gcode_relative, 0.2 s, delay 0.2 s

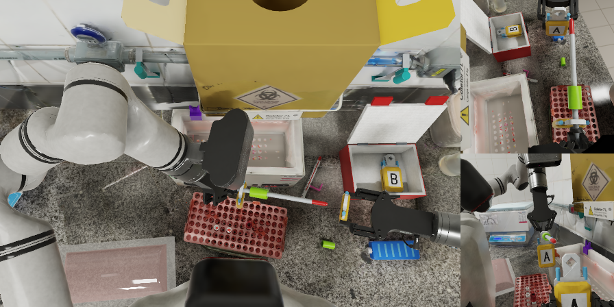R 209 -227 276, 23 91 -33, 96 -26 -4, 50. L 246 9 295, -8 -39 -92, -98 20 0, 8. Camera 149 5 845, 29 0 -96, 1 -100 0

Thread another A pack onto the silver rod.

T1 G91 G1 X0.5 Y-0.9 Z-1.6 A-0.3 B0.2 C-0.2 S8.0
T2 G91 G1 X0.0 Y0.0 Z0.0 A0.0 B0.0 C0.0 S0.0
